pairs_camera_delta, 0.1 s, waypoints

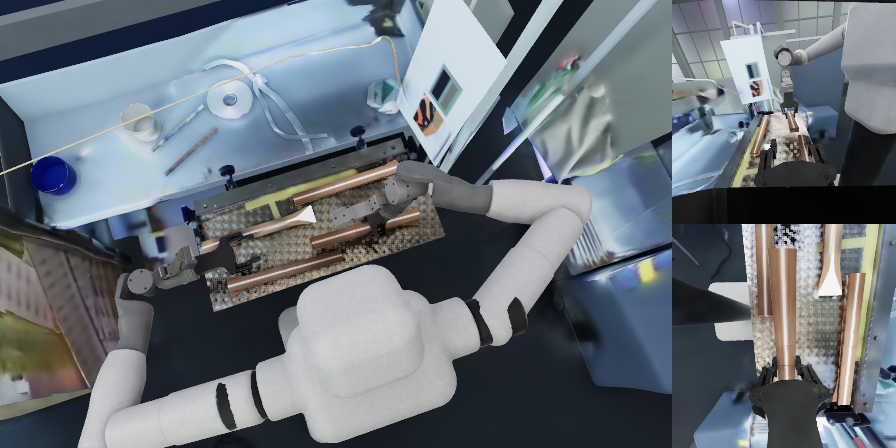R 83 9 1197, -27 33 90, -33 -91 24, 32. L -199 58 1085, 95 -31 9, 32 92 -24, 50. Camera 1229, 1 -25 -97

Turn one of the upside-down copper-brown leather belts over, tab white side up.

R: position x=-11 y=-9 z=-27 rotation rx=-2.4 ry=-8.6 rz=+2.6 grip=-32 | L: position x=+31 y=-8 z=+1 rotation rx=+0.4 ry=+0.7 rz=+0.1 grip=-1
